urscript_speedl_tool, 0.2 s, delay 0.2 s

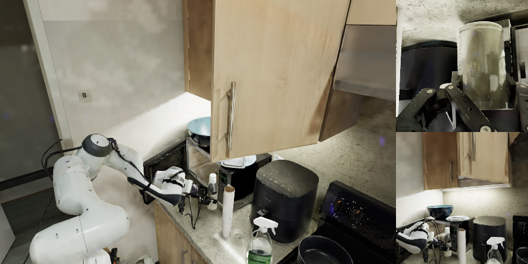R 86 874 1038, 88 46 10, -12 0 99, 54. Camera 986, 0 42 91, 100 0 0

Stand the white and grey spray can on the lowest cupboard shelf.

speedl(in_tool([-0.192, -0.028, -0.138, -0.10, 0.00, -0.06]), a=5)
rq_move(217)
